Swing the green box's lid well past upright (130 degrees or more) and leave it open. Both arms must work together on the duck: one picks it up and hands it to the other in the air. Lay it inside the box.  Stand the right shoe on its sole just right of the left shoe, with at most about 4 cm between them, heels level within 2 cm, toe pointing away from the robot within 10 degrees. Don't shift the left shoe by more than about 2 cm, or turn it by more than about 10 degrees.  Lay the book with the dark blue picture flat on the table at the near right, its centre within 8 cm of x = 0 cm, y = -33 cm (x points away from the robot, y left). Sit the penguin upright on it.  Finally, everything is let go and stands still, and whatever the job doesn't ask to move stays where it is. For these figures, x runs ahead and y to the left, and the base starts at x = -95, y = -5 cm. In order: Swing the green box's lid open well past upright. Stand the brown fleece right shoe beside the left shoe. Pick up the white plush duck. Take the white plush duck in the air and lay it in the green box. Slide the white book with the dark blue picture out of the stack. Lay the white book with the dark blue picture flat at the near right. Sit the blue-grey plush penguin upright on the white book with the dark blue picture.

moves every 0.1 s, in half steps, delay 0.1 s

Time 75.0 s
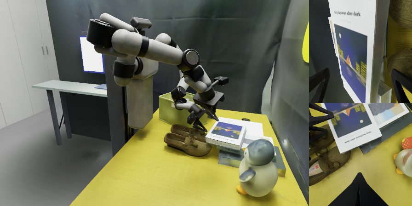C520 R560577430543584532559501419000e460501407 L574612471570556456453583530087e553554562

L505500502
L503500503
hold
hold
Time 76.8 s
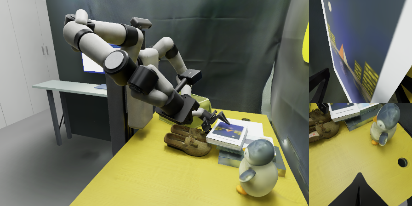C520 R525560374557569546564499423000e439498415 L590620475578554469451584522081e548566562

R506504511 L494500496498502501460
R505502509 L496498495498502501460
R505502509 L495498493499502503460
R505502509 L495498493499502503460
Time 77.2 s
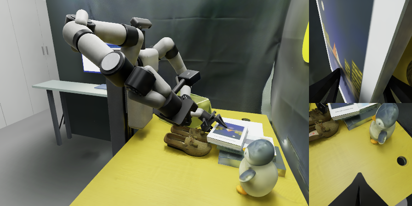C520 R524560373557568546564499423000e440498415 L589621475578554469450584522056e548567562

R503502508
R501502504 L497484499500500500490
L497464499
L500428500498500494460
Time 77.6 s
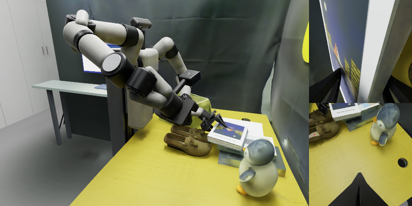C520 R525560374557568547564499423000e440498415 L589619474578554468450584522051e548565563

L503408503497500492460
L498430511501498497464
L497454514503498497471
L505466507500498494472
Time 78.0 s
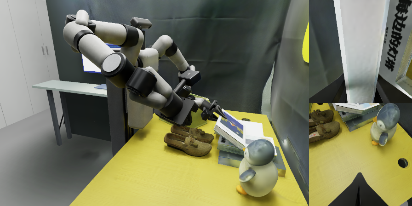C520 R525560374557568547564499423000e440498415 L588605473578553467451585521029e551559563

L510474503499498492472
L513476502497498492490
L513476500497498492490
L512474498497498492490
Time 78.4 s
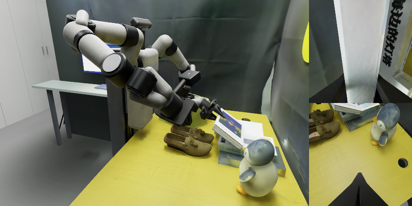C520 R525560374557568547564499423000e440498415 L587605475577554468450584522029e551558564

L514474497497498491490
L513478500497498492490
L508484499498500494490
L504490499
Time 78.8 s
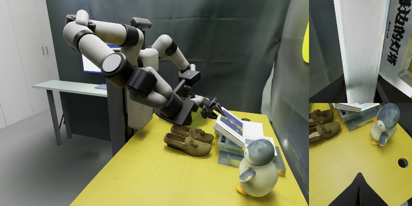C520 R525560374557568547564499423000e440498415 L589603475579552468452585521029e552557564

L502494499
hold
hold
hold
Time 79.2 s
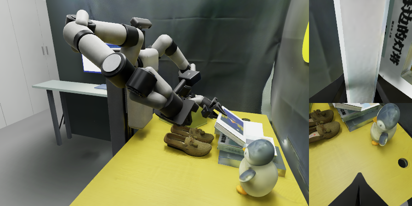C520 R525560374557568547564499423000e440498415 L589602475580551468453586521029e552556564

hold
L486500486500506500490
L473500472500514500490
L440500441500532500490
L420498414500544500490
L407498402501550502490
